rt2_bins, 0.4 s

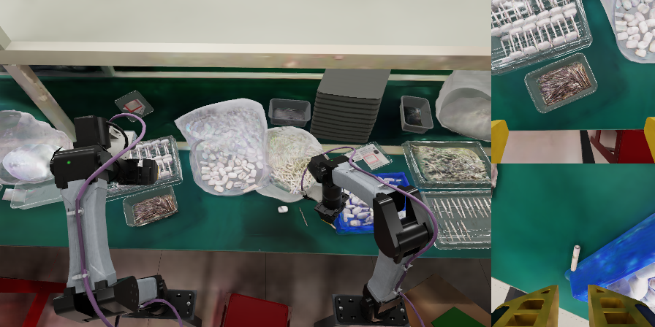R 272 -223 55, -17 -20 -97, 76 -66 0, 16. L 271 357 318, 47 0 -88, 1 -100 0, 93. Camera -115 44 965, 54 2 -84, 3 -100 -1

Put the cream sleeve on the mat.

0 129 128 115 118 137 147 213 128 128 128 128 128 128 0
